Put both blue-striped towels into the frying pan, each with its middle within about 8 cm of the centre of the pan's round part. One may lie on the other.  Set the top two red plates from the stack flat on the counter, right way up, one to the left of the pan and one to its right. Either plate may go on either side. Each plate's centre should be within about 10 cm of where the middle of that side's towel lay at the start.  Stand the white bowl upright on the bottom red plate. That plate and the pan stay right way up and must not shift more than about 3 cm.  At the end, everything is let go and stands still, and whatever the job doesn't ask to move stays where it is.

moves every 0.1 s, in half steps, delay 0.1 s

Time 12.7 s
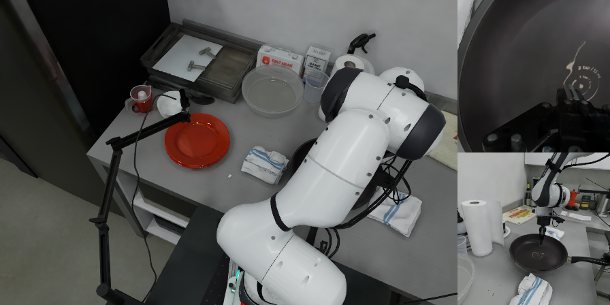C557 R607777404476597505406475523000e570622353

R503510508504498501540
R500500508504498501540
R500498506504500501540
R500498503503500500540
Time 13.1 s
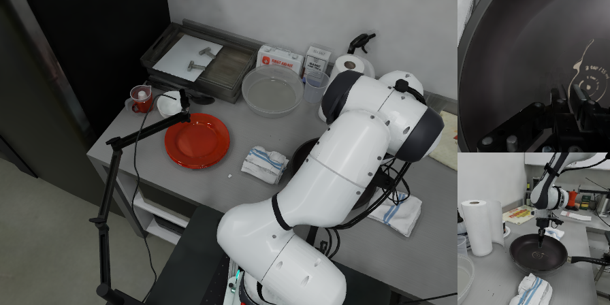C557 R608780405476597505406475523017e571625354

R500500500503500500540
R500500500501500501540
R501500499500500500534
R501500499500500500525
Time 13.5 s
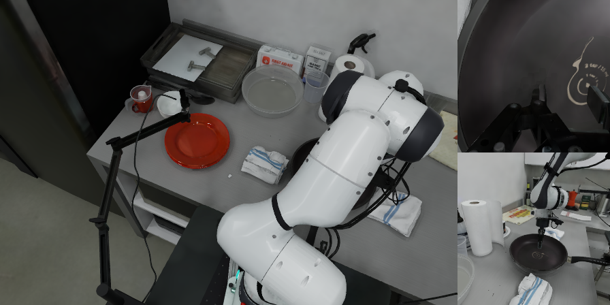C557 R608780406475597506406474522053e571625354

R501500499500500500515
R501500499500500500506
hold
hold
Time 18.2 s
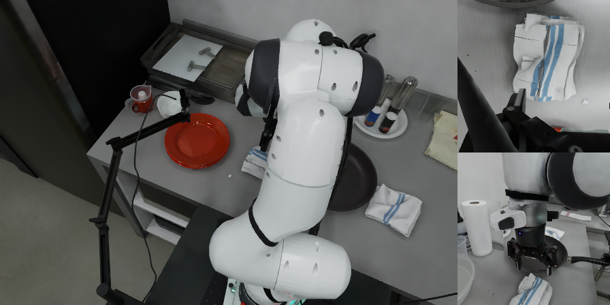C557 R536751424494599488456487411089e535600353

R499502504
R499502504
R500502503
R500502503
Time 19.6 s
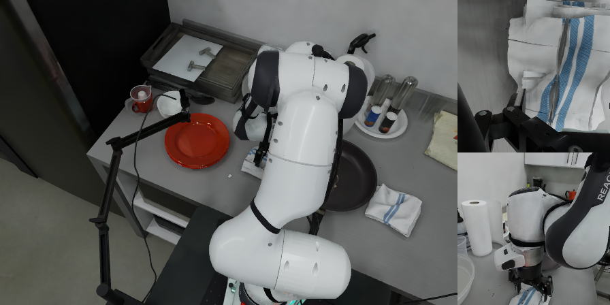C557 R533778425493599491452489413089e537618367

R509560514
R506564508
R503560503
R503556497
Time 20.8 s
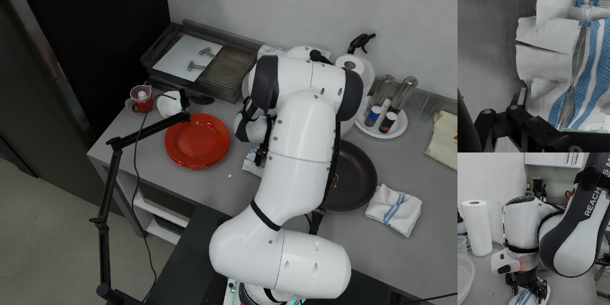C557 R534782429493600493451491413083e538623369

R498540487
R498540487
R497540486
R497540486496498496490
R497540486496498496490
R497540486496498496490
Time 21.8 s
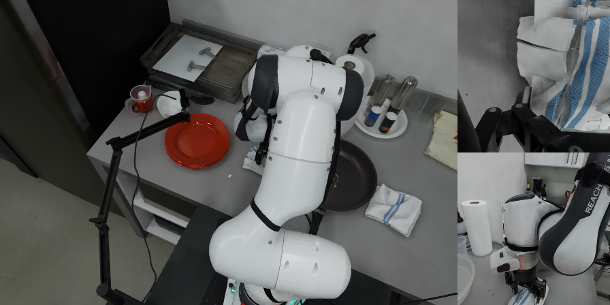C557 R535781429494600494451491413075e538621368

R506410476494498497460
R509382473494498497460
R509380473494498497460
R509386470493498499460
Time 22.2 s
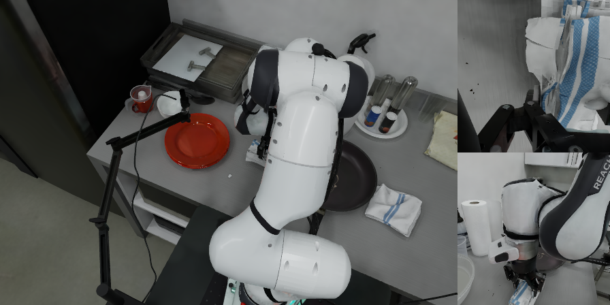C557 R536771430495600494452492413060e537615365

R506422470494498500460
R503454470494500500490
R500480473
R499492475494498500490
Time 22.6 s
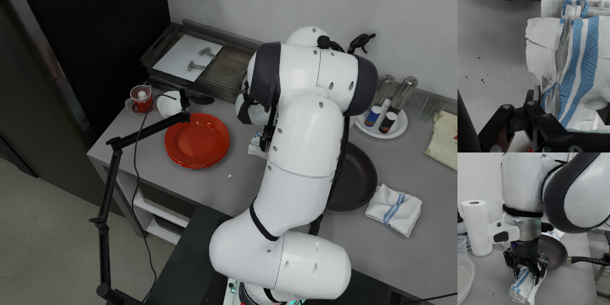C557 R537760429495600494452492413059e536606359

R499496480
R498494485
R499492489
R500490492
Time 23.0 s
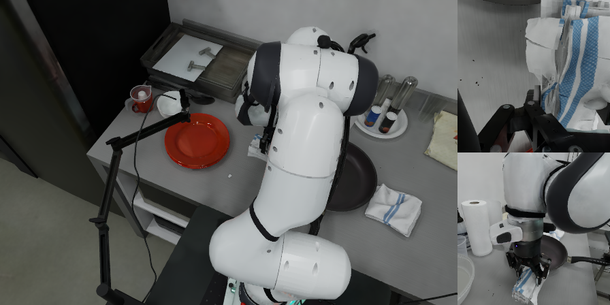C557 R537760427495600492452491413059e536606358

R501492496
R500494497
hold
hold
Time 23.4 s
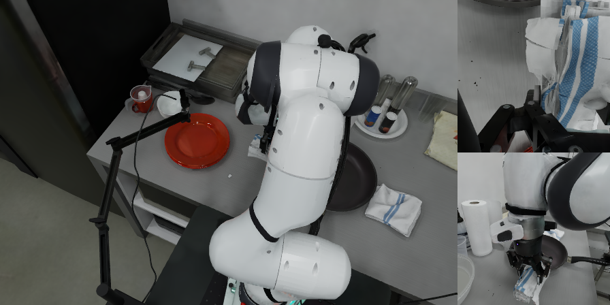C557 R537759426495600491452490413059e536605358

hold
hold
hold
hold
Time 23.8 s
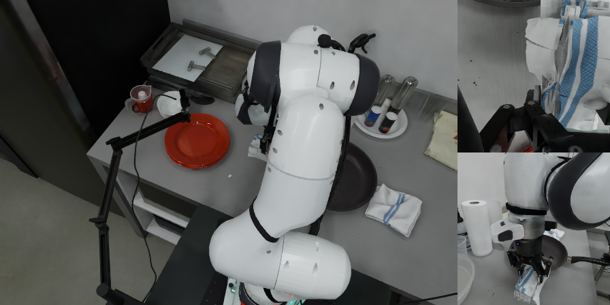C557 R537759426495600491452490413059e536605357

hold
hold
hold
hold
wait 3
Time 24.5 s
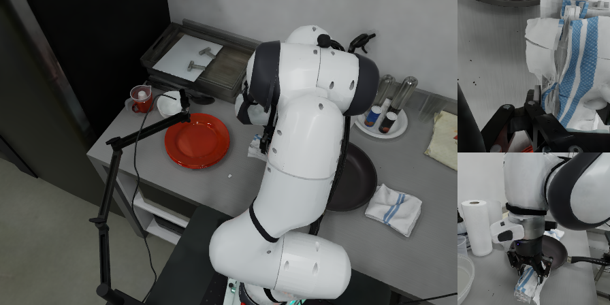C557 R536759426495599491452490413059e536605357

R515502498500510500490
R529500494499520501490
R555498488499536501490
R574496481499548501490
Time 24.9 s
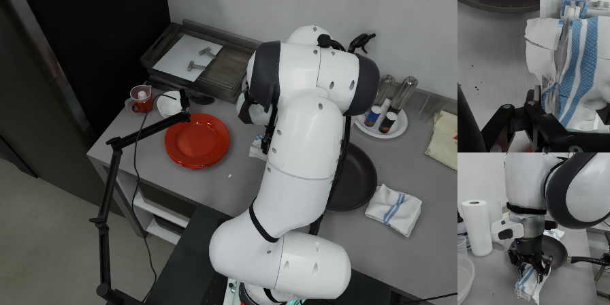C557 R539759426495599491448490415059e536605357

R590494476499558501490
R596492471500564503490
R596490469500566503490
R595488467501568501490
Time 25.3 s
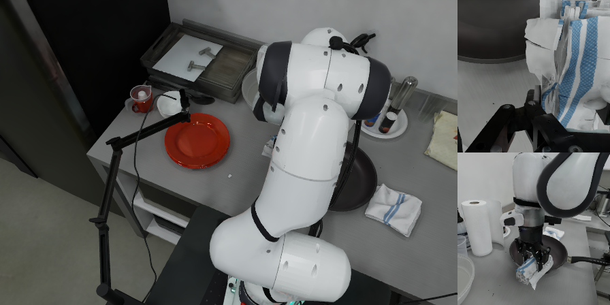C557 R552759423491599492428488431059e541605356

R592486467500568500490
R589486470500568500490
R589486470500568500490
R589488470500568500490
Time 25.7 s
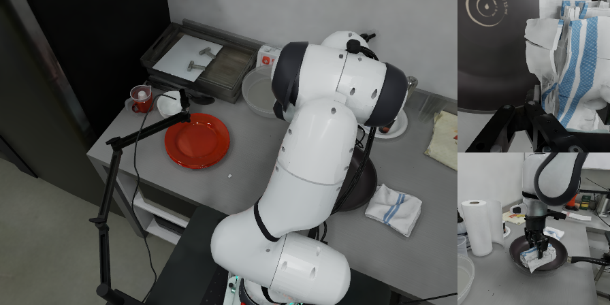C557 R567758418489599495410487458058e546604353

R589494470500566500490
R588502472499564501490
R578528477500556503490
R569556484501548501490
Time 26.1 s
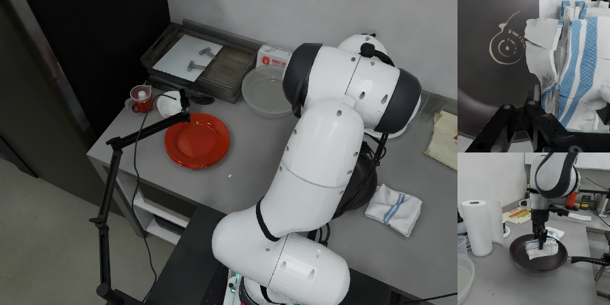C557 R581757413487599498402487487058e551604352

R549584493500532500490
R533608503500520500490
R520618510500514500490
R513618515500510500490
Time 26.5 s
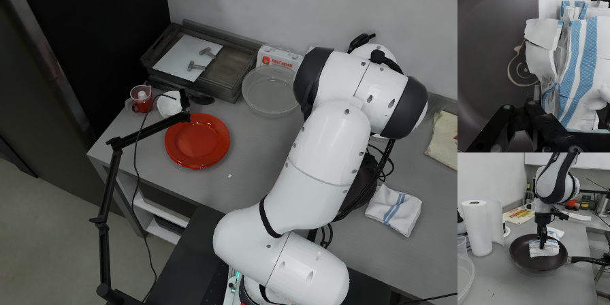C557 R588766409486599500401486501058e556609353

R509604519503508500490
R508588521503508500490
R508560521504506501490
R507542520504506501490
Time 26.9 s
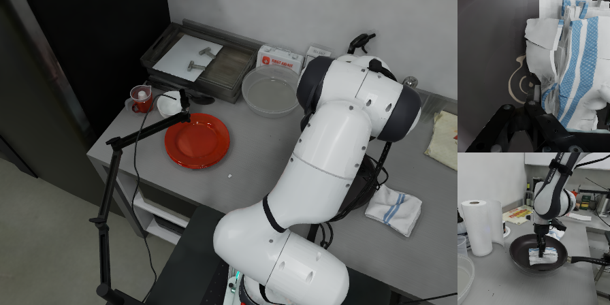C557 R589777409487599499401487502058e559618358

R504544517503506503531
R504542517503506503531
R504542517504506501531
R502540515503506500523
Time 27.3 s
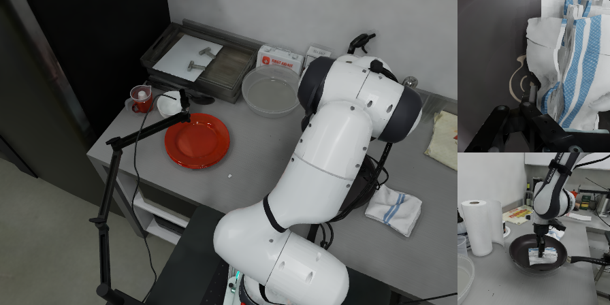C557 R589778410487599500401487503071e560619358

R502530510501504501514
R503516506500504500505
R503504506
R503506503
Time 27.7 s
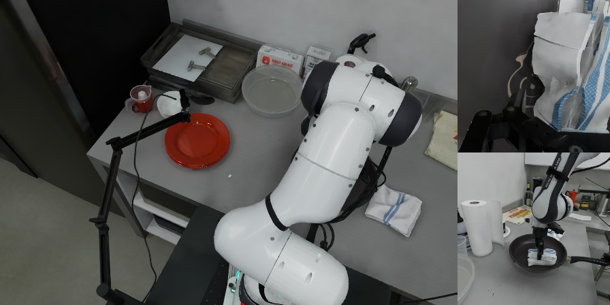C557 R589782411486599501401486504089e562622359

R501506501
R501506501
R501506501
R501506501
R501506501
R501506501
R501506501
R501506501
R501506501
R501506501
R501506501
R503506500
R503506500
R503506500
R503506500
R503506500
R503506500
R503506500
R503484500
R503462500
R503420500
R501380499
R504344487
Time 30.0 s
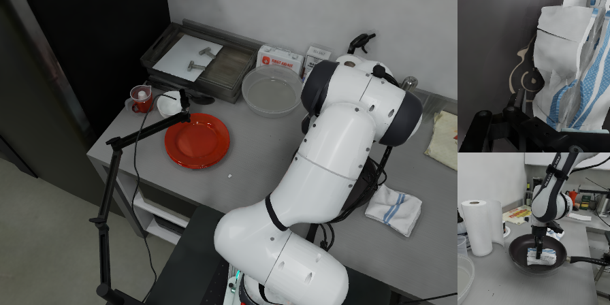C557 R590779413487599502401487505089e561620358

R504322469496502502500
R539340433494512503500
R572368403495522506500
R605408379495530509500
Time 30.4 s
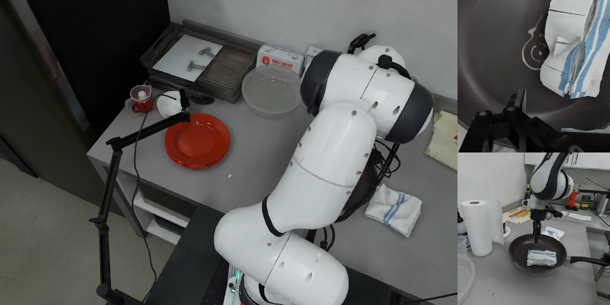C557 R597760415487599505401486508089e559609351

R624440370495534512500
R629456374496536513492
R629462385499534513492
R628462401502532513493
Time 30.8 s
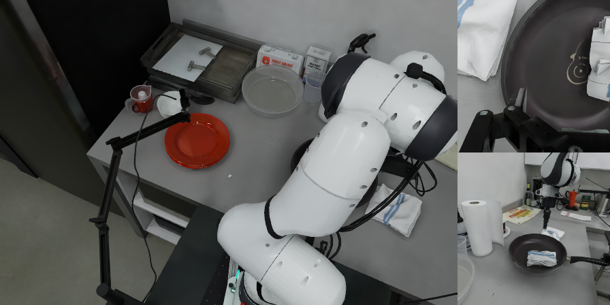C557 R618752398485599506405484527084e565604341

R632464409503532514500
R628468416503530514500
R624474421502528513500
R599482439501522511500
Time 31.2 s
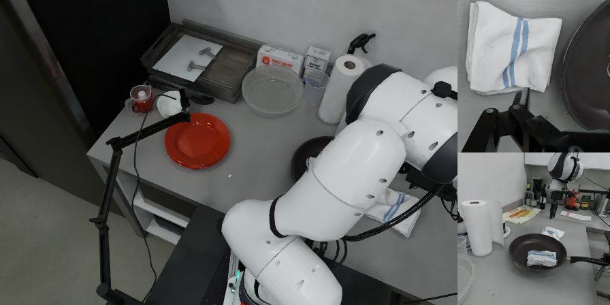C557 R640748383482598511413479544081e573606335

R576486455502516510500
R539490478500510508500
R512492492499504507500
R496492499
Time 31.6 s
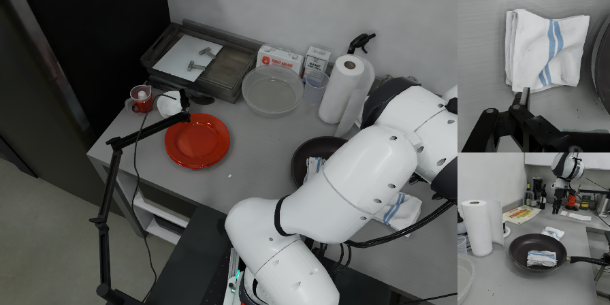C557 R653747376481597515418476552081e579610331

R489490501
R486486498
R486486498
R490486496
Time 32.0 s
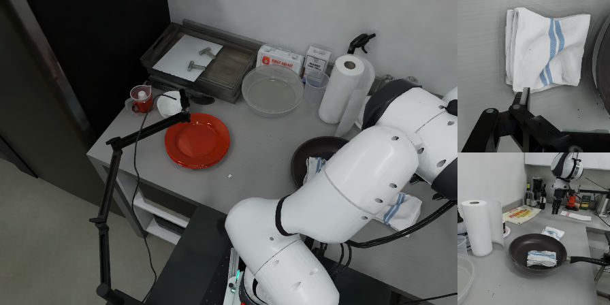C557 R654747376479597514418475552081e580611332

R491486495
R494488495
R494490497
R494492497
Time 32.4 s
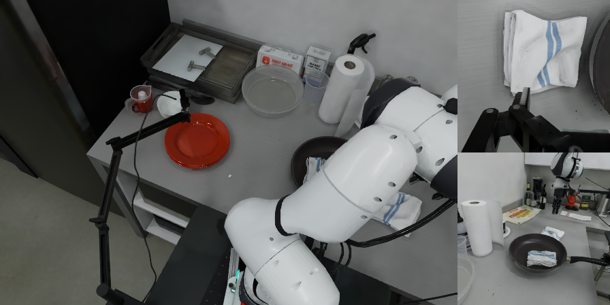C557 R653746376478597514418474552081e579611332

R494496497
R494498495
R494502495
R496502496
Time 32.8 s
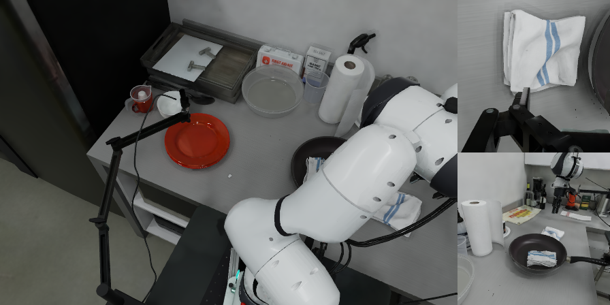C557 R653745376478597514419474552081e579610332

R497502497
hold
hold
hold
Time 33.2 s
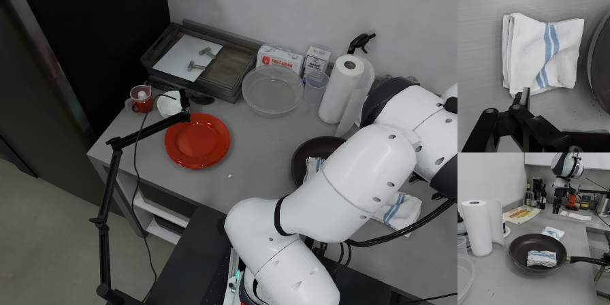C557 R652746375478597513419474552081e579610332

hold
R506522500
R510544495
R518592492
R528634490
R535666488
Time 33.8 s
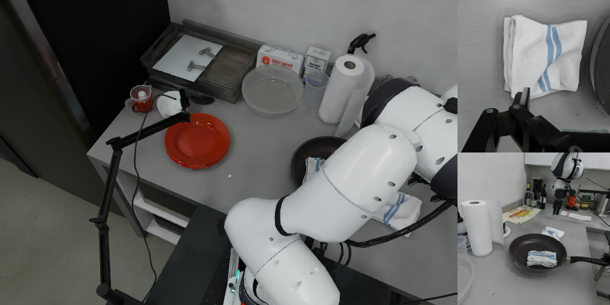C557 R652750374478597513419475553081e580612333

R541680494
R541664502506496500500
R537640510507496498500
R532612516507496498500
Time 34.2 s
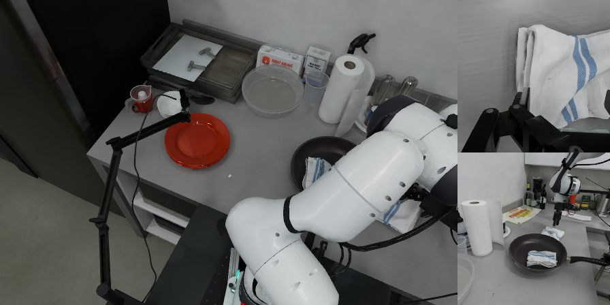C557 R653772370478597511420476554081e587625335

R529594518507496498500
R525564520507496498500
R525544517507496498500
R522534515507498498479
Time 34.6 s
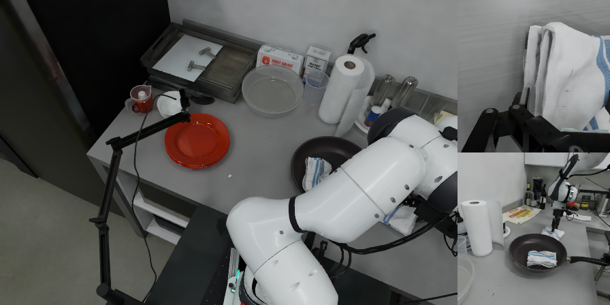C557 R655781371478597511419476554081e590634336

R518532513507498498479
R518528513507498498460
R517532508507498498467
R513536506506498500462
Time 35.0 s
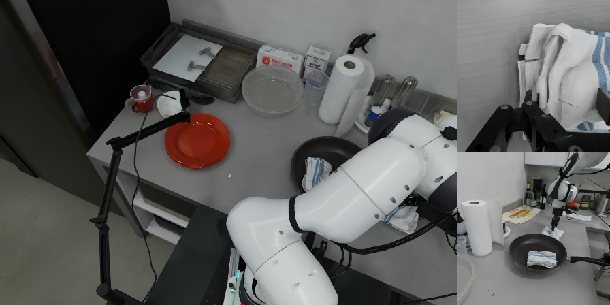C557 R656779372478597512419475554056e590633336

R509544505504496498474
R503544506503496500473
R502546504503496500483
R502546504503498500476
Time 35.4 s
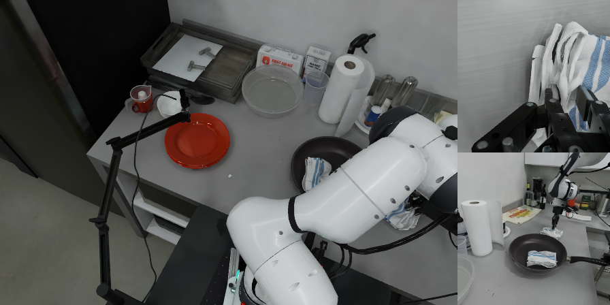C557 R657777372479597513419475553024e590632335

R502542504503498500477
R499524507503498500477
R495506509503498500478
R488472513
